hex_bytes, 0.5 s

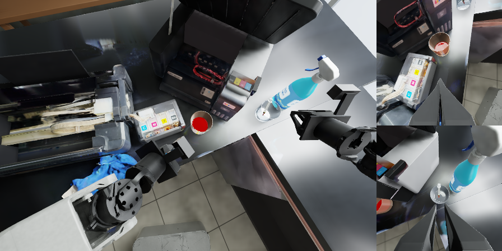R 356 374 155, -4 72 70, 100 0 5, 18. L -13 430 62, 40 73 55, 59 26 -77, 0. Base. Camera 535, 8 96 29, 100 -8 0

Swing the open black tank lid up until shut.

800800800800800800CB37F68187F67E67FF7F98E3800800800
